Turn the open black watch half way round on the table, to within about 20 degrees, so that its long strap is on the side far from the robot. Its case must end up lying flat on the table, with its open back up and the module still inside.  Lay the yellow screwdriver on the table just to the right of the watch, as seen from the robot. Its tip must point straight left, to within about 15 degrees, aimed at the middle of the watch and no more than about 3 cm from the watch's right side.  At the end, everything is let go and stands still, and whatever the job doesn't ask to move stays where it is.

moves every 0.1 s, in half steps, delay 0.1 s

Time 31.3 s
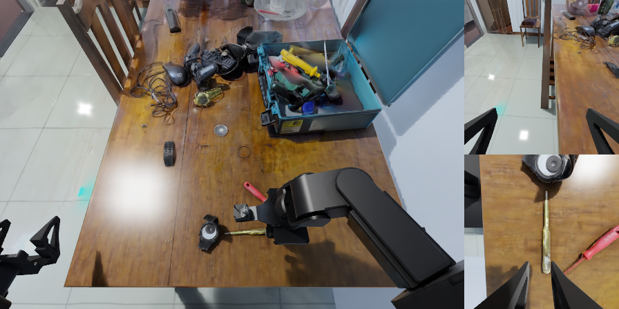C561 R519635277473596496495502600024e575568225 L395627279494535593600499507099e392625158

R496484504
R492486502
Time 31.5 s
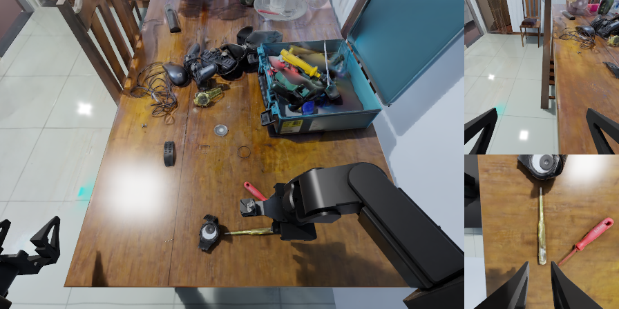C561 R521633278473596498496501600024e576566224 L395627280494535593600499507099e392625158

R492488502
R494488502
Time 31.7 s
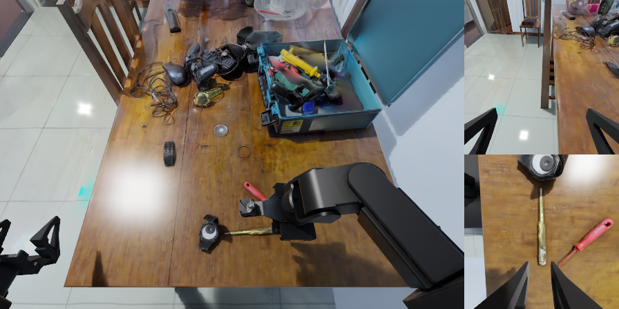C561 R520633278473596498496501600024e576566224 L395627279494535593600499507099e392625158

R496490502
R498492502
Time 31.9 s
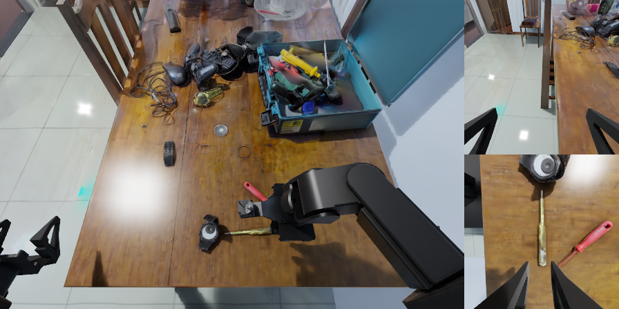C561 R520633278472596498495500600024e576566224 L395627279494535593600499507099e392625158

R498494502
R498496502
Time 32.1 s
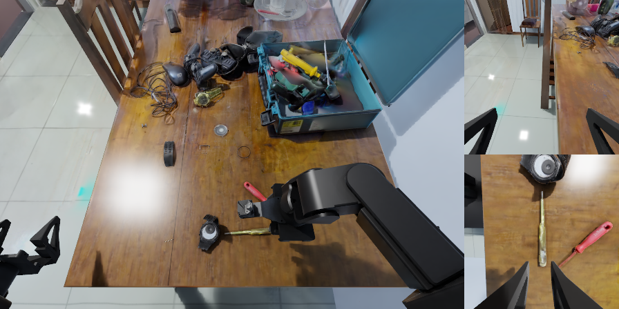C561 R520633278472596498495500600024e576566224 L395627280494535593600499507099e392625158

R500496502
R500496502
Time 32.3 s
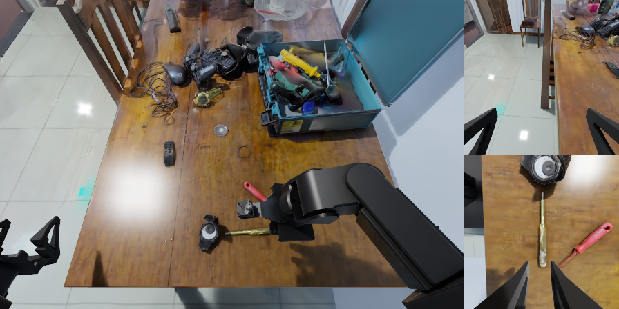C561 R519632278472596498495500600024e576566224 L395627280494535593600499507099e392625158

R500496502
hold
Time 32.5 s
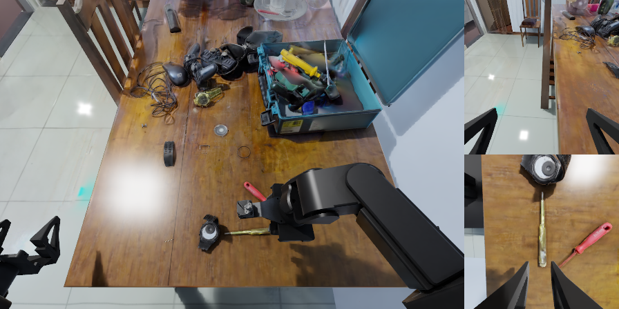C561 R519632278472596498494500600024e576566224 L395627280494535593600499507099e392625158

hold
hold
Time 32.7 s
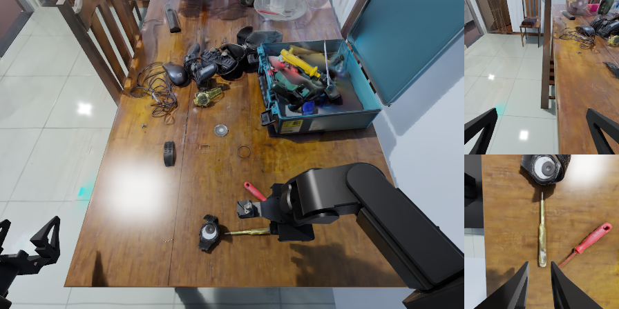C561 R519632278472596498494500600024e576566224 L395627279494535593600499507099e392625158

hold
hold
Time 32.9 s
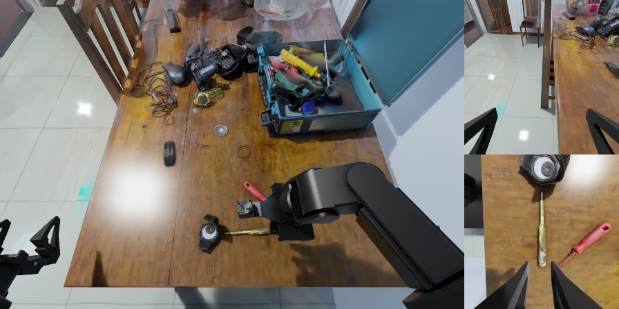C561 R519632278472596499495500600024e576566224 L395627280494535593600499507099e392625158

hold
hold
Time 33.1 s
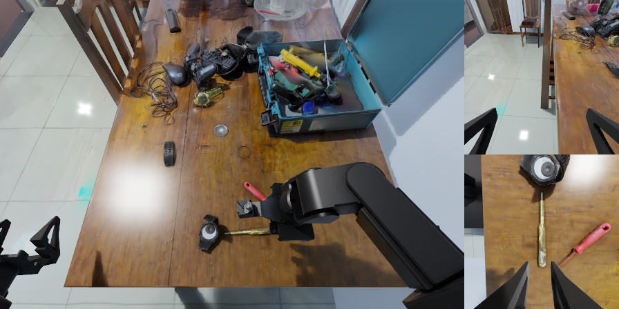C561 R519632278472596499495500600024e576566224 L395627280494535593600499507099e392625158

hold
hold
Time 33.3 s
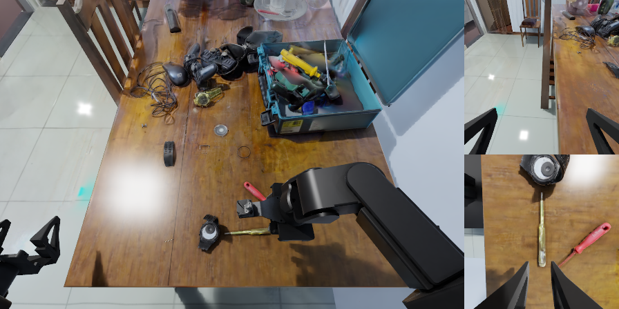C561 R519632278472596499495500600024e576566224 L395627280494535593600499507099e392625158

done
